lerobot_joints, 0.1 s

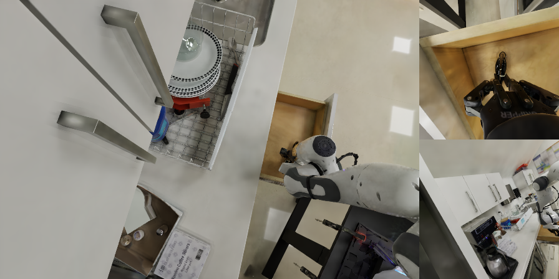R joints -24 53 -6 -118 19 171 39, 441 -281 -135, -2 0 -100, 100 7 -2, 24. Camera 688 9 938, 10 -18 -98, -87 -50 0
{"j1.pos": -23.7, "j2.pos": 52.9, "j3.pos": -5.8, "j4.pos": -118.1, "j5.pos": 18.8, "j6.pos": 170.8, "j7.pos": 38.9, "grip.pos": 27}

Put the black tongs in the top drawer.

{"j1.pos": -25.5, "j2.pos": 54.3, "j3.pos": -4.5, "j4.pos": -116.3, "j5.pos": 18.5, "j6.pos": 171.1, "j7.pos": 37.3, "grip.pos": 0}
